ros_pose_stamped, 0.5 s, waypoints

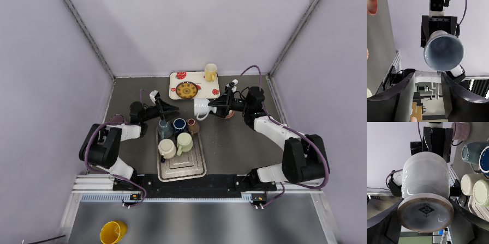R 296 -84 260, 26 96 -5, 3 -6 -100, 63. L 306 75 218, 35 -93 4, 2 5 100, 39. Camera -108 18 852, 48 3 -88, 0 -100 -4
right_pose: {position: {x: 0.2959, y: -0.0844, z: 0.2598}, orientation: {x: -0.721, y: 0.079, z: -0.107, w: 0.681}}
right_gripper: {position: 0.0631}
left_pose: {position: {x: 0.3063, y: 0.0751, z: 0.2177}, orientation: {x: 0.679, y: 0.135, z: 0.118, w: 0.712}}
left_gripper: {position: 0.0393}

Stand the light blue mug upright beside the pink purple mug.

right_pose: {position: {x: 0.3044, y: -0.0920, z: 0.2550}, orientation: {x: -0.702, y: 0.090, z: -0.086, w: 0.701}}
right_gripper: {position: 0.0214}
left_pose: {position: {x: 0.3081, y: 0.0572, z: 0.2171}, orientation: {x: 0.656, y: 0.144, z: 0.121, w: 0.731}}
left_gripper: {position: 0.0397}
